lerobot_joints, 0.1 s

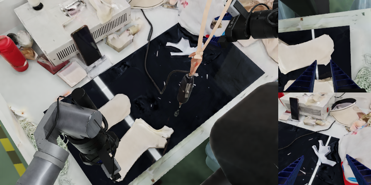R joints -6 -39 -34 -103 -72 74 -125, 439 -413 169, 76 32 -57, 38 -92 -2, 103. L joints -70 56 -64 -98 93 89 -144, 307 153 92, -31 -5 -95, 7 100 -7, 34. Camera 131 165 963, 31 -25 -92, -62 -79 0
{"right_j1.pos": -5.7, "right_j2.pos": -39.4, "right_j3.pos": -33.5, "right_j4.pos": -103.1, "right_j5.pos": -71.7, "right_j6.pos": 74.1, "right_j7.pos": -125.3, "right_grip.pos": 100, "left_j1.pos": -70.0, "left_j2.pos": 55.6, "left_j3.pos": -64.0, "left_j4.pos": -98.2, "left_j5.pos": 93.2, "left_j6.pos": 88.5, "left_j7.pos": -143.8, "left_grip.pos": 33}

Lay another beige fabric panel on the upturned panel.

{"right_j1.pos": -5.7, "right_j2.pos": -39.4, "right_j3.pos": -33.5, "right_j4.pos": -103.1, "right_j5.pos": -71.7, "right_j6.pos": 74.1, "right_j7.pos": -125.3, "right_grip.pos": 100, "left_j1.pos": -65.8, "left_j2.pos": 60.6, "left_j3.pos": -63.8, "left_j4.pos": -103.2, "left_j5.pos": 93.0, "left_j6.pos": 85.5, "left_j7.pos": -146.0, "left_grip.pos": 34}
